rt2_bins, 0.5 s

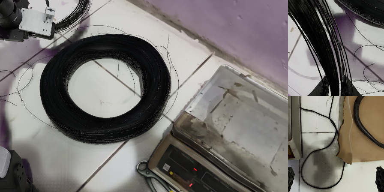R 275 -356 324, 50 0 -87, -1 -100 0, 94. L 266 585 140, 20 28 -94, -74 -58 -34, 19. Camera 96 6 700, 37 34 -87, 67 -74 0

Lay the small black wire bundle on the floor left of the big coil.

0 128 128 128 128 128 128 0 128 171 91 128 128 144 255
